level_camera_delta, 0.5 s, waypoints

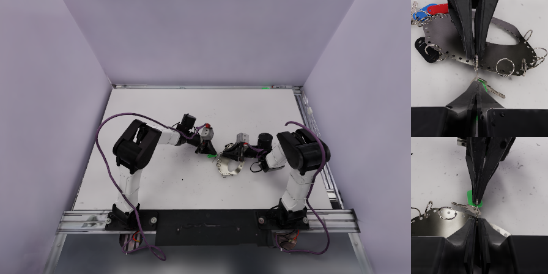R 95 811 400, -98 13 14, 13 -3 99, 2. L 46 816 408, 92 29 -26, -23 -13 -96, 2. Camera 854, 0 86 52, 100 0 0

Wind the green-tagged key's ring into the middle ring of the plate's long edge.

R502501497497500501498 L501500499500501500498
